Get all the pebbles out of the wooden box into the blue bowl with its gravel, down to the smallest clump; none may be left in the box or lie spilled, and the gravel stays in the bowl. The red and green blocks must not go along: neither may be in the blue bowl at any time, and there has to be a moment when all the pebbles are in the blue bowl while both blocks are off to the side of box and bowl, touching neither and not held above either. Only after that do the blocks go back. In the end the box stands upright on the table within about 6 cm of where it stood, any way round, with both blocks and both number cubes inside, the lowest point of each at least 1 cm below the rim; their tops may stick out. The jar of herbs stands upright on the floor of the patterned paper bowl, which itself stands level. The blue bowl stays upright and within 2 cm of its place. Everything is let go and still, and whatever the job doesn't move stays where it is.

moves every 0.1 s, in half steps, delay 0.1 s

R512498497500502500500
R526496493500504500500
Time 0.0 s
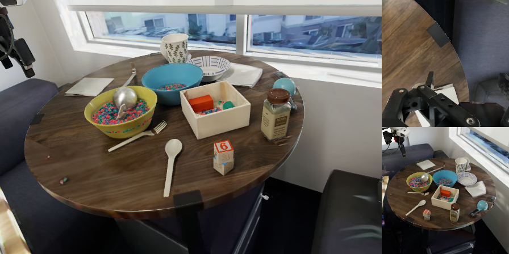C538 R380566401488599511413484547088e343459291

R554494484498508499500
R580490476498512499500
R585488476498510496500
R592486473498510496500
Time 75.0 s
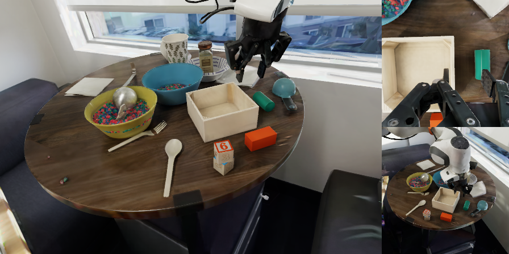C538 R531573379490596528597503524050e420492339

R549522528528502507500
R541518525525504507500
R538514520522504505500
R533510516519504505500
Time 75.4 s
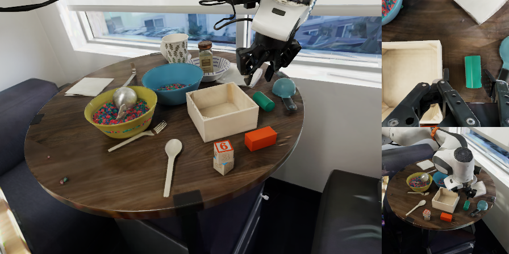C538 R535576382487592536597504524050e426500337

R532510515519504505500
R530510514520504503500
R530510514520504503500
R525508510518504504500
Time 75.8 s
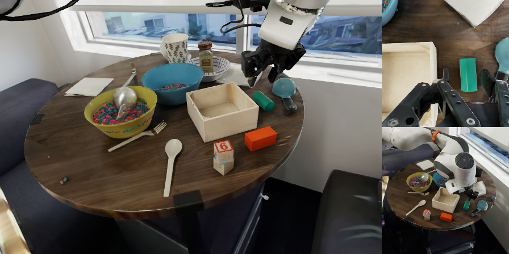C538 R537578383486590541597504524050e429504335

R521504509513504503500
R517500508512504501500
R515498510510504500500
R514498508512504501500
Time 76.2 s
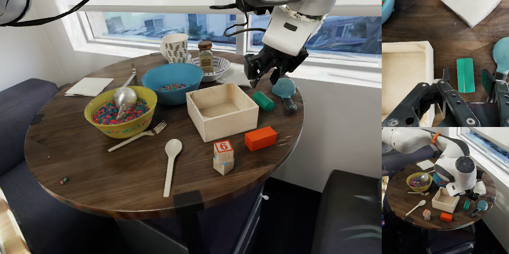C538 R538579383486590542597504524050e431507334

R514498508509504502500
R513500503509504502500
R510502500
R504502501
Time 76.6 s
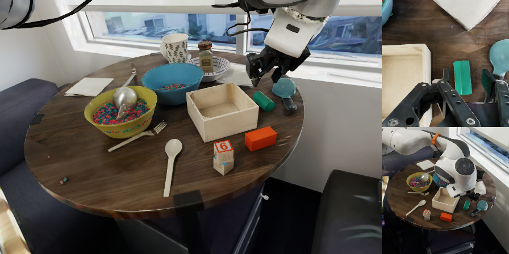C538 R540578384486588546597504523050e431508333

hold
R498498503
R498498503
hold
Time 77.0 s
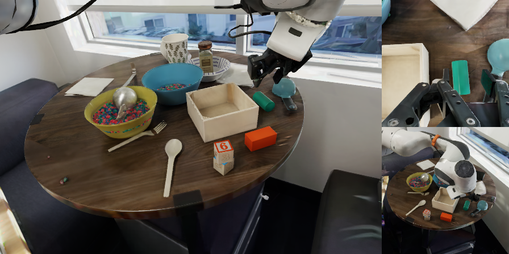C538 R540579384486587547597503523050e432509332

hold
hold
hold
R498502499493500499500
R498502499491498498500
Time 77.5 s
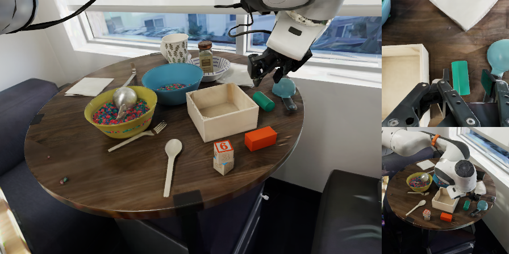C538 R540578384486587547597504522050e432509333

R498506499479496494500
R499510494467494490500
R500514490454492484500
R505514491448490479500
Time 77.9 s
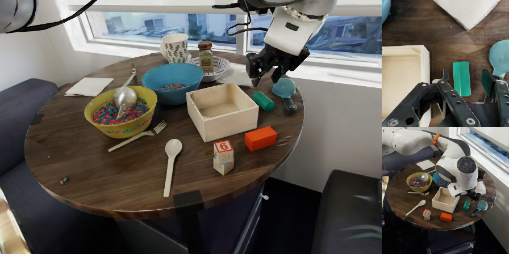C538 R539580385486591538597504525050e431509336

R509512489446490478500
R510510487447490476500
R514514483452492477500
R515522481458492479500
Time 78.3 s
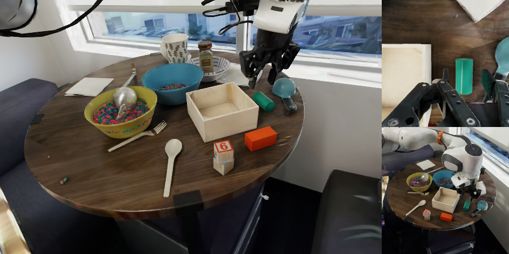C538 R538581386493599515596503529050e428509343

R515538478468494485500
R515552478477496487500
R516554477485498490500
R514552476489498491500
